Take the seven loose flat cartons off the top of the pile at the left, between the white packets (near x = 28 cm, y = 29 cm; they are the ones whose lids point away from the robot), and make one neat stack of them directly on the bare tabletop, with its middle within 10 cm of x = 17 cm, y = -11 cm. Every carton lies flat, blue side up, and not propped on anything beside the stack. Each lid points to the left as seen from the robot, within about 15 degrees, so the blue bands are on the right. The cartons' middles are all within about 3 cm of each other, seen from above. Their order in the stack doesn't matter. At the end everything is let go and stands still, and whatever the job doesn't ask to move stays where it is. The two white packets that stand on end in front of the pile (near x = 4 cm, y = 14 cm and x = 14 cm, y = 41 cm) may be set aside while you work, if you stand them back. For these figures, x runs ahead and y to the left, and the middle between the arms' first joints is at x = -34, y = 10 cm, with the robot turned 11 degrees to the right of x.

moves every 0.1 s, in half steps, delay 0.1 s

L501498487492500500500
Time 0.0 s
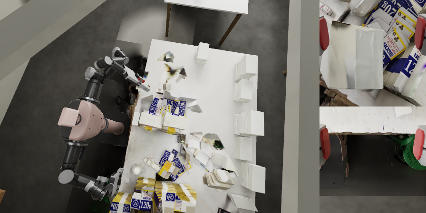C577 R419838162498600499482499402106e393784146 L475791368556582491538465415106e431753412

L505488480482498499500
L504484460465494503494
L504482440451494506494e479532543
L503476421435492516500e473550549
L501470405423490524500
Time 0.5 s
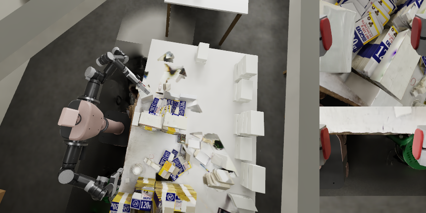C577 R419838162498600499482499402105e393784146 L475789357554579471541446426100e428758417

L498468400420492529495
L497464401420492535495
L495456403423494541500
L494450404425498545500
L493448408427500549496
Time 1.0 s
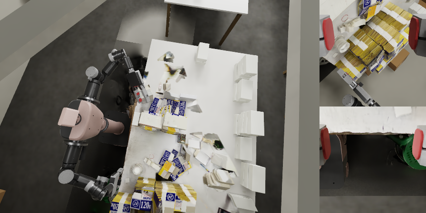C577 R419838162498600499482499402106e393784146 L473777324532547418570430487094e418782427

L492446413429502552500
L493448422431502553500
L493448428431504556500
L495458441434504559495
L496462452435504560495
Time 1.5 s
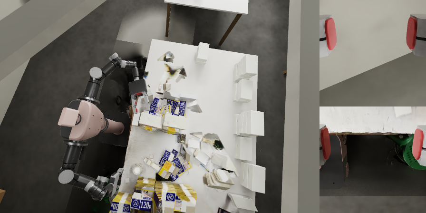C577 R419838162498600499482499402106e393784146 L472761301519494402596480520087e408802426

L497470465440506561500
L498476473440508561500
L502486486438504563495
L507496496440502564495
L519514515441496566500
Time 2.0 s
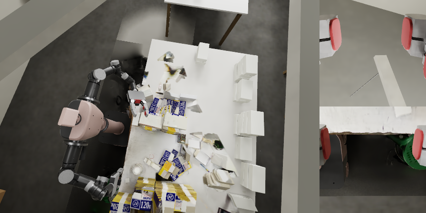C577 R419838162498600499482499402106e393784146 L473754293533452419587549507078e394821415

L529526533441490566500
L539558555452478560495
L548584572464468556500
L540600571479468549500
L533610564491470541500
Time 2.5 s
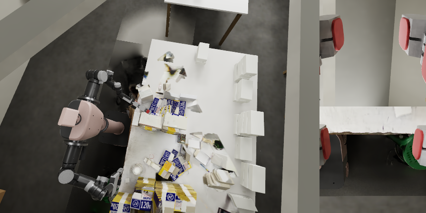C577 R419838162498600499482499402106e393784146 L483770305575454453546588487072e365834396

L523616557497474535495
L516618550500476535495
L509624546504478534500
L498622540505480532500e431474451
L493626540505482532500e435470450
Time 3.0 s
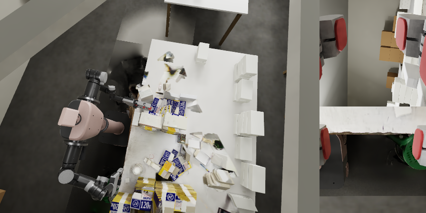C577 R419838162498600499482499402106e393784146 L487803319595484474514599494066e342830383

L487626537507484531500
L483626536508484529500
L477624533507484531500
L473620532507486531500
L470614529505488527500
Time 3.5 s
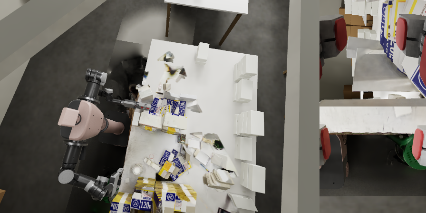C577 R419838162498600499482499402106e393784146 L482839327598516488483599498066e329822371

L473594526505490521500e479474461
L477576522506492517500
L484550518503494511500
L491528513503496506500
L499512510
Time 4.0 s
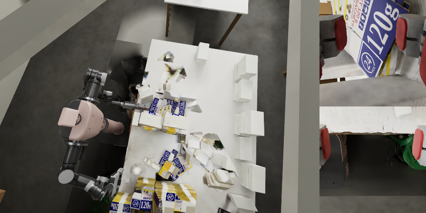C577 R419838162498600499482499402106e393784146 L474862331594534496466594499066e325817363

L504498507
L504494507
L506496508
L506496508
L504494507
L502496504
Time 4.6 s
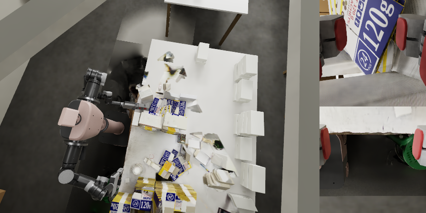C577 R419838162498600499482499402106e393784146 L474863332594535497465594500066e324816362

L502498504
hold
hold
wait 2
L501504501
L504510501
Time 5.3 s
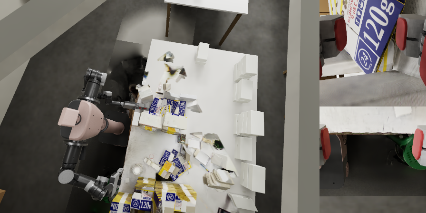C577 R419838162498600499482499402106e393784146 L474863332594535497465594500066e325816362

L509518505
L510524507500502500500
L519524506e524528528
L527522506500504500500
L535514503
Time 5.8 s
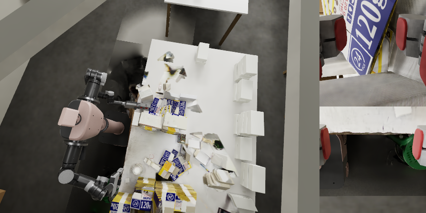C577 R419838162498600499482499402106e393784146 L478868334594534496466594500066e329821365

L540506502e537524504
L542500499e538522497
L544496500
L535484500
L527476501
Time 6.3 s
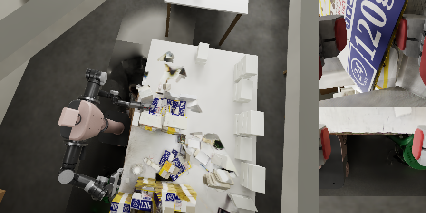C577 R419838162498600499482499402106e393784146 L487869334594534495466594501066e338827369

L517468499499500499495
L510458498500500497495
L507460498500500497492
L507462498498500496492
L508470500498500493484
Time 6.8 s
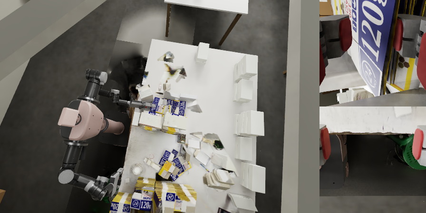C577 R419838162498600499482499402106e393784146 L492862334594534495466594501053e342830370

L511478500500500492485
L511482500501500493484
L513484501500500494486
L513482501500500494490
L510480501498500496491
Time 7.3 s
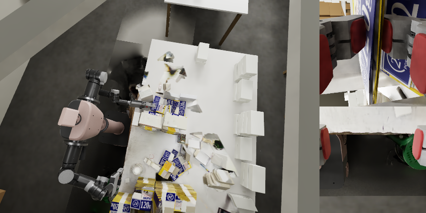C577 R419838162498600499482499402106e393784146 L495854334596527495473596501017e343830370

L507480501
L507478498
L506482500
L503488500
L501494499
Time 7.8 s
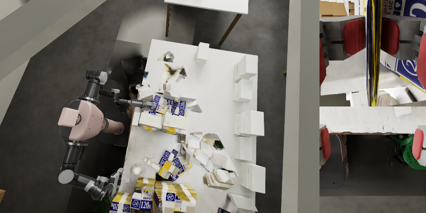C577 R419838162498600499482499402106e394784146 L497850334596526494474597500011e345831370

hold
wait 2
R510498501499508499500 L503484500500498497500
R519496504496516496500 L506468500
R534494510495530490500e501478490 L510440501500498497500
R551494515494544486500e502470489 L514412500498496496500
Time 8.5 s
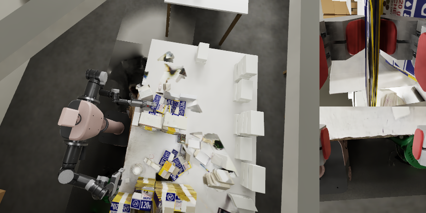C577 R422837163501600498472498404106e395784147 L498845334597525496475597501011e347831368

R570498519495560482500 L518388498498498493500
R587504535499570475500 L520372497501500490500
R596512546506574470500 L521366492508502488500
R602516555513574468500e515524533 L519366488514506488500
R607518559520572467500e508532532 L520370475525512485500
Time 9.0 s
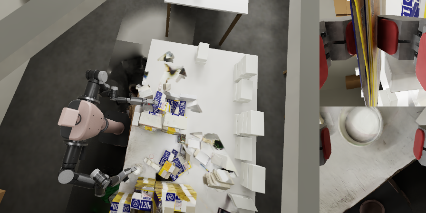C577 R445838172521597492420513441106e398784152 L503813333598518496483598506011e360832360

R609520556523568464500 L524374465533514482500e581494472
R611514557529564464500 L527386451549518480500e590490483
R612510556533560462500 L528404438562522481500
R613504552538556459500 L535424431570524481500
R612498550540552458500 L537442425577524479500
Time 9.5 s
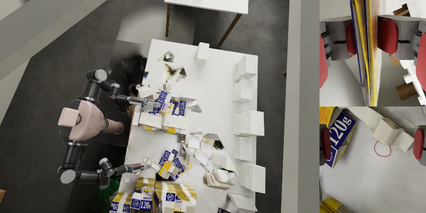C577 R477840187551586496415552508106e397797162 L510784320598506483504585552011e385830357

R612484542542548455500 L537464428581522480500
R612472539547542450500 L538478434581522480500
R594462531542532449500 L535490437581522480500
R577456526537522449500e430580536 L533496438583522479500
R553456528530510454496e423572527 L529500437581524478500
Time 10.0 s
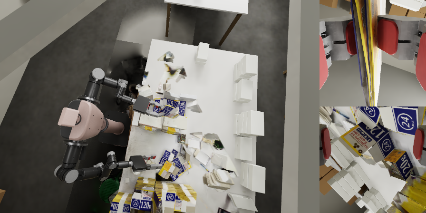C577 R507830198585552500459567562106e386817170 L519778300594508465532520592011e412820366

R532460533521500460500 L523504434581524478500
R513466542513490463500 L519508436581526478500
R497474550507484466500 L513508433580528476500
R478486559503478470500 L509512437579530478500
R465490566499474475500 L504516438577532479500e550410508
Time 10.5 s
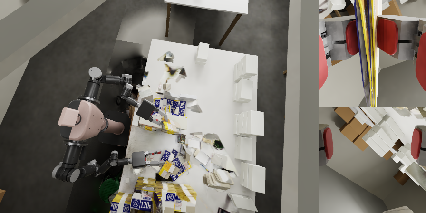C577 R513818210598515513480567571101e365831173 L524781282585521452550442565011e429802372

R450500565496472477500 L494518442574534482500e543406504
R438504566495470476500e417522524 L490518449573536484500
R428502553495470476500e420516532 L477518454569540485500
R421502541496472477500 L468516459565540489500
R429496523499478480500 L468512467554536493500
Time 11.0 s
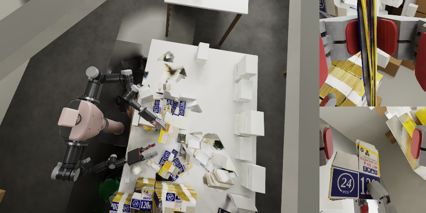C577 R497816228591493540479575562101e345836175 L520788267572545447547412491011e438780370

R440494512498484484500 L467508471544534494500
R458494504498490490500 L477506484530524498500
R473496499500494492500e485500505 L484502488517514499500
R487498499e493500510 L493502493507506498500
hold
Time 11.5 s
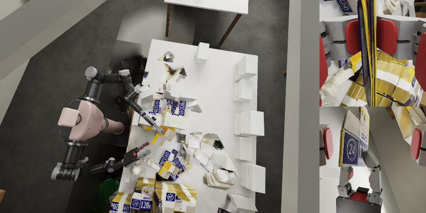C577 R484814231584482551481579559101e337836175 L514790262561559447538419454011e438766363

hold
hold
hold
R503490497496498502500
R506482497494498503500
R511462497492496503496
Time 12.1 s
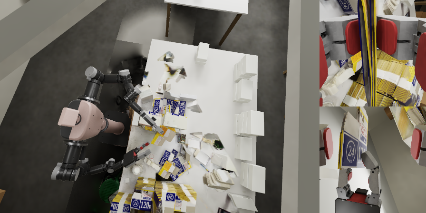C577 R485813230584484552479579558101e339835171 L513790262561559447537420454011e438766363

R515450495489492503500
R524442501485490505490
R534442507483490506491
R539452523487492505485
R545466534492494503487
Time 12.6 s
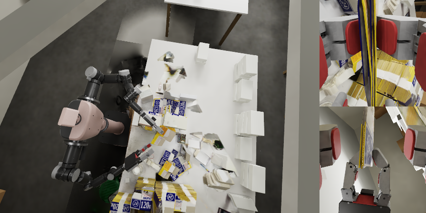C577 R492800231581494559471583548077e355823147 L513790262561559447537420454011e438766363

R548474545496496502485
R551484548497498500487
R542488545499498499486
R535490538500500500485
R525494526500500500481
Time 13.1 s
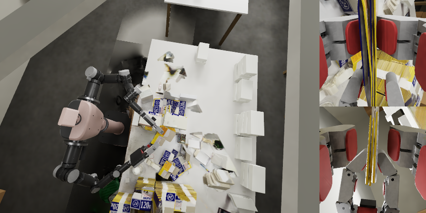C577 R504795242579497561469584544042e373815147 L513790262561559447537420454011e438766363

R518496516501500499484
R513498509501500499487
R507498507500500500490
R504498504
R503498503
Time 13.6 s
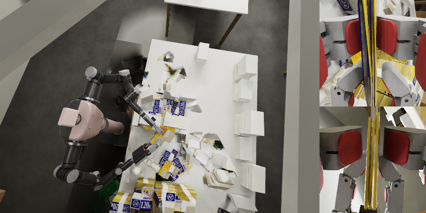C577 R508794246579497561469584545011e377815151 L513790261561559447537419454011e438766363

hold
hold
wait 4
L499500501
L497498503500500500517
L496496504500500500517
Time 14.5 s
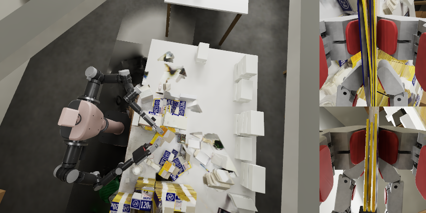C577 R508794246579497561469584544012e378815151 L513790261561559447537419454011e438766363

L488488510500500500522
L478480518500500500518
R498506496504502504500 L477472530497496500521
R498514490510504510500 L477468542497492500516
R494536480522508523500 L499476559489478500516
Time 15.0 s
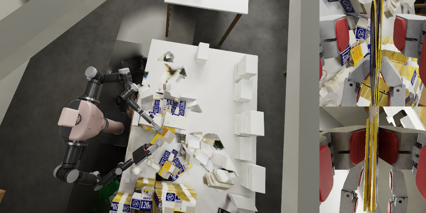C577 R508795245580497560468582547012e377815151 L509786268562559448539420455060e439766367

R489554471532510536500 L521486572480466501511
R485578469545514548500 L538502582470454502508
R486594468556516558500 L552514590461444504505
R485596481561516557500 L545520583451446506507
R487592488563518556500e465542541 L538522577444450507506
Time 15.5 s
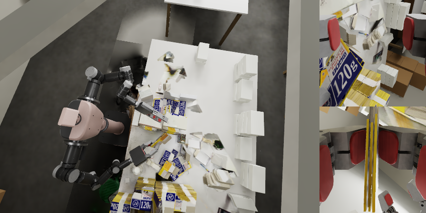C577 R506815237586510551449537578012e370820151 L517785289579548463552414499082e440772374

R483582495565518556500 L525526567437454512506e491562530
R482574499568520553500 L512524558430456514507e487560526
R480566501568522547500e456546576 L502524551427458516506
R480562501568524547500 L496526545424460519500
R476560502571526547500 L491528541423462524505
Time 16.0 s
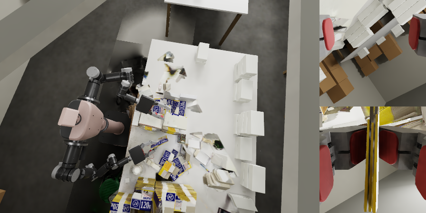C577 R501836236586523545467458585012e359831166 L522791305588538472546447571094e436789380

R473558499571528544500 L486530539420464527505
R467560497569530543500 L483532536422464528505
R465560497569530543500e444508609 L483536536425462531505
R467556497562528536500e452500598 L483540533426460535500
R469548495553526531500 L481542532428460536500e484522482
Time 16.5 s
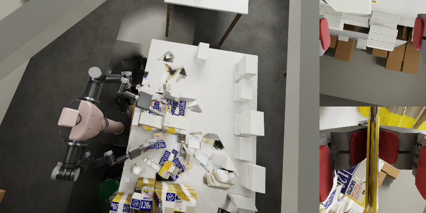C577 R493853235586531540514410540012e346837190 L518799316587543476515524596103e430802377

R476536497536518523500 L478548532429456535500e484518482
R484522499523512513500 L478554532432454538500
R493510499511504505500 L477564530436452539500
Re499504480 L476572532439448542500
L477568528449452537500
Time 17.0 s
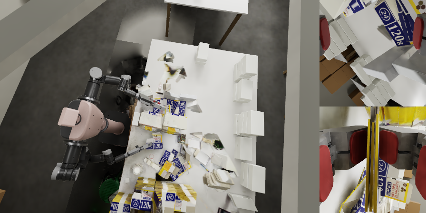C577 R488860235586535538532406514012e340836200 L513812324580557480465571561103e426807371

L479562522457456531500
L485546516471470522500
L490530510483482515500
Re500502486 L496514504493490507500
Re500502486
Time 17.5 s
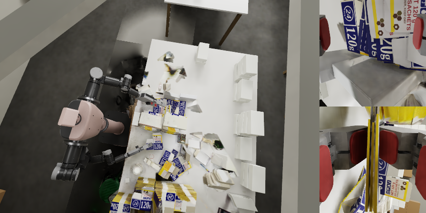C577 R488860234586534538532406513012e340836198 L508826330569570484432571517103e423809365

hold
hold
hold
hold
R499506501500504500500 L513502501500498497500
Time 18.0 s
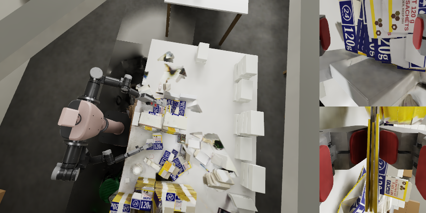C577 R488860234586534538532406513012e340836197 L508827330569571484431570516103e423808364

R499512501 L524504503
R499522504501506501500 L547508506500494497500
R499528501500508500500 L568508506498492493500
R497530503e489498506 L584514507500490492500
R499532501500502503500e494502495 L597516511500488492500
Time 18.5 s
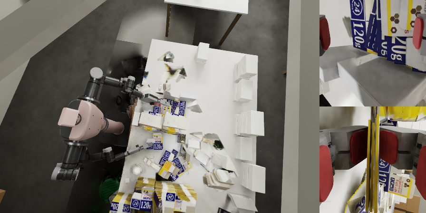C577 R488864234588534534532406512012e337835203 L521828331573567488434574511103e422809364

R499524501499502501511 L599518511500488492500
R500514500499500501511 L599516511500488492500
R501508501499500504518e508504488 L588518509498490493500
R501500501499500504518 L578520507498492493500
R503496503497500506521 L555524505500494494500
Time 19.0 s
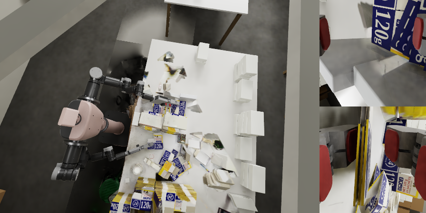C577 R488869234587537532535407512037e338835202 L547833334579561495439579503103e424806363

R504494501496500510518 L534530505500496497500
R509486503496500513522 L510528501
R510480504496500513517e545500490 L490528502
R510478504496500513521e552500480 L480522501
R507482501492500514516 L476518499
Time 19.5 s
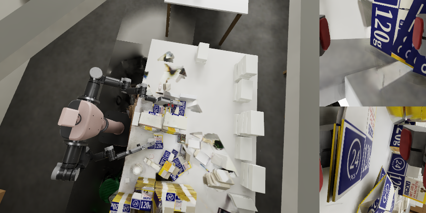C577 R489868235583547531544412515073e345835202 L553840334580560497440580502103e424807363

R497484497492500514514 L474516498
R489484495496500513509e543496477 L472514498
R470494488496500513505e529502467 L470512500
R460498481492498512500 L472512501
R454500482495500514500 L472512501
